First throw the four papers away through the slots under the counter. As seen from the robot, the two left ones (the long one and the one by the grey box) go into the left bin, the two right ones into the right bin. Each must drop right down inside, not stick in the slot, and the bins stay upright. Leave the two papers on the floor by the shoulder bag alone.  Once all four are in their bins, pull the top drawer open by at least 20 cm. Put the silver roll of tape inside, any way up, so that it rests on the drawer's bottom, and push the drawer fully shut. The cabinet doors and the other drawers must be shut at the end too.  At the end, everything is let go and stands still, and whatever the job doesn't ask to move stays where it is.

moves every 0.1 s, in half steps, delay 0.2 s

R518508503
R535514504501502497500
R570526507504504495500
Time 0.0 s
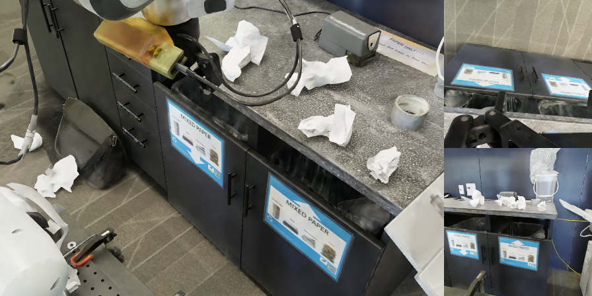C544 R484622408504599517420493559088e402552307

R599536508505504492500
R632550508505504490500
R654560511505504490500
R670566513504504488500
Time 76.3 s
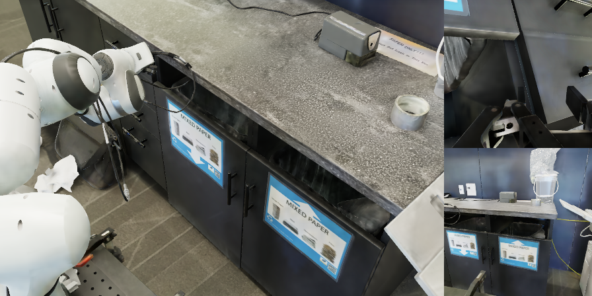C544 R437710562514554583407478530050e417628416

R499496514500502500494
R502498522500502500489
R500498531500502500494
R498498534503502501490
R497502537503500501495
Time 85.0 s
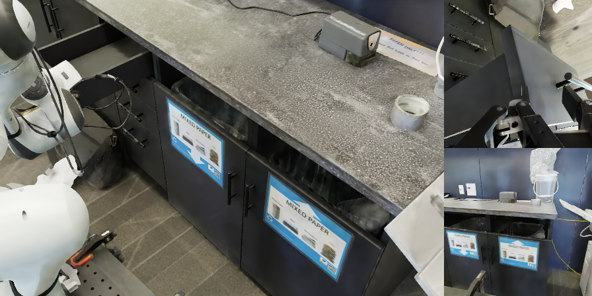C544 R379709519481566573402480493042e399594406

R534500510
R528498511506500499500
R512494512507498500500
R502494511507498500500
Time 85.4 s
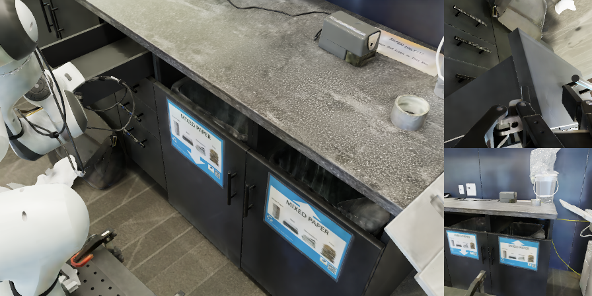C544 R382710518482566573402480494042e400594406

R497494511506496499500
R497494511506496499500
R499496510506498499500
R499498510
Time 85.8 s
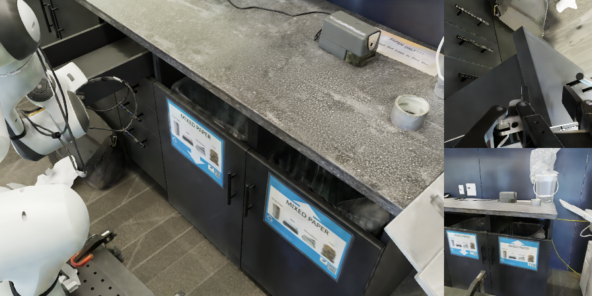C544 R383709518482566573402480494042e401594406

R501502509
R501502509
R501502509
R500500507
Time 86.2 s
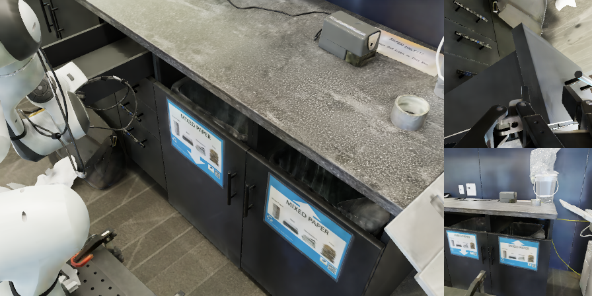C544 R383709519481565574402480493042e401594407

R499500506
hold
hold
hold
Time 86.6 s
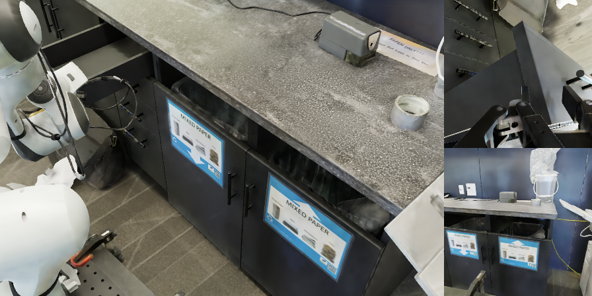C544 R383709520482564575402480493042e401595407

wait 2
R512496485
R524492471
R546486453
R566480436497502499500
R592466432495506496500
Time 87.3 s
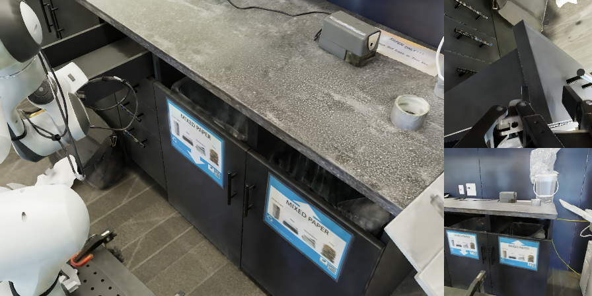C544 R384709519481563575402480493042e402595407

R609452433492508495500
R630436441489512493500
R647426445488516491500
R658422448486518492500
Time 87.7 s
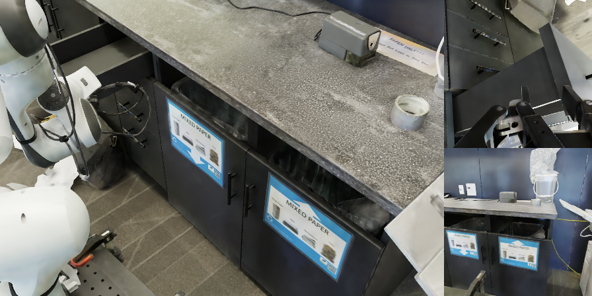C544 R397707514485563576402481497042e406590406

R661424446483520492500
R660428444483520492500
R660428444483520492500
R658432443481520493500
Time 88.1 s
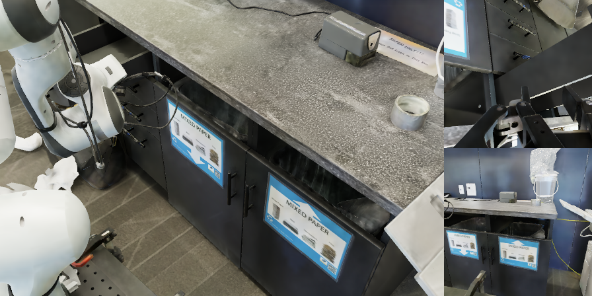C544 R420696511495565576401485506042e414580402

R657432442482522494500
R657434442482522494500
R655436440483524496500
R654440438485524498500
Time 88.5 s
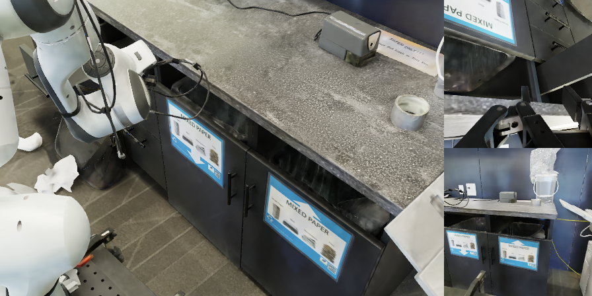C544 R445687508506568573402491516042e424571395

R654444438486526499500
R655448435486526499500
R653450436487526501500
R652454437489526502500
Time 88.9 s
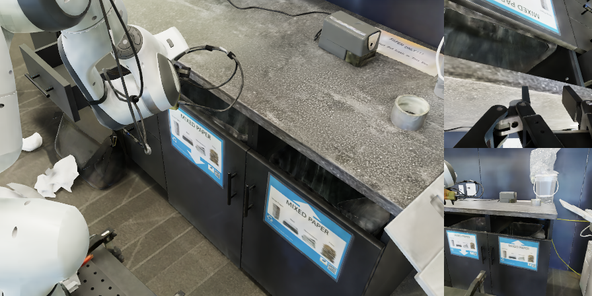C544 R470678502516571569404495527042e434564388

R654454441489528502500
R654460438489528502500
R654464438490528504500
R655466435490530504500
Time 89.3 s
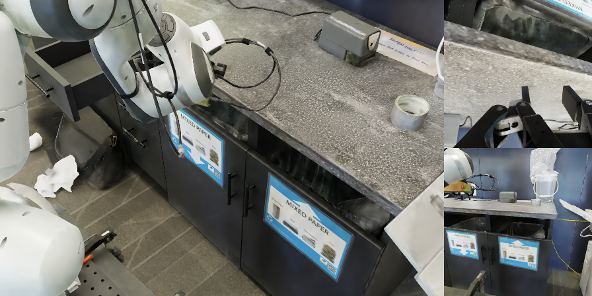C544 R495672494524573563408498538042e445561379

R657470434490528504500
R655476431489526502500
R654482429489526502500
R654490429490526504500
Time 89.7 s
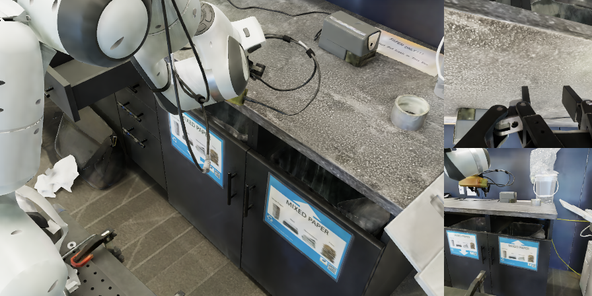C544 R519667486532575558414497551042e456560370

R651496433490526506500
R652502435490524506500
R653502436490524506500
R654504438493524507500
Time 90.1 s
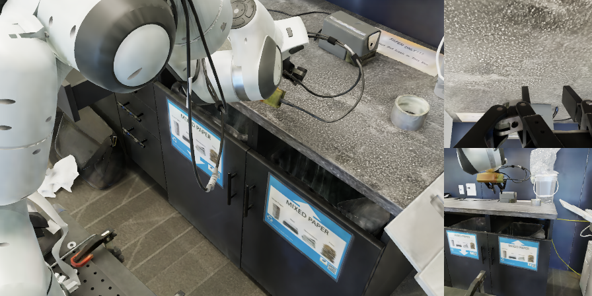C544 R543663475538577551422498562042e464561363

R654504438493526507500
R655504440493524507500
R655504440493524507500
R647504445493524507500
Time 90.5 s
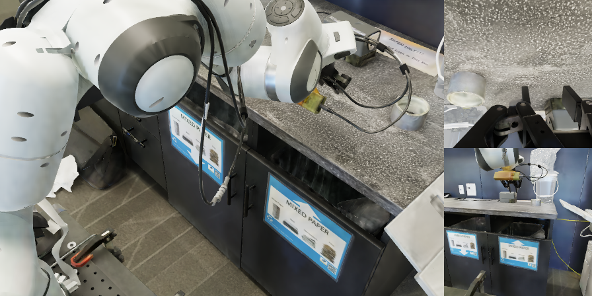C544 R567661464543579544430498572042e472565360

R640504449493522507500
R625506456493520507500
R616506459491518505500
R597508466491514505500
